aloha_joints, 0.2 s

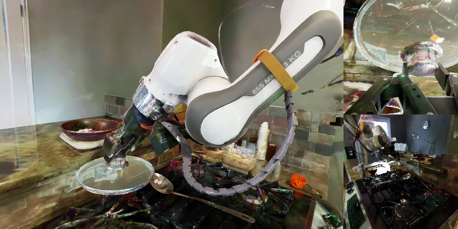R joints -14 2 29 -132 -29 170 32, 627 190 207, 60 9 -79, -15 99 0, 43. Camera 211 488 413, 62 -77 -18, -77 -63 6
[-0.242, 0.027, 0.503, -2.299, -0.507, 2.975, 0.562, 0.49]

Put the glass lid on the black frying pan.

[-0.244, 0.021, 0.504, -2.304, -0.521, 2.983, 0.576, 0.03]
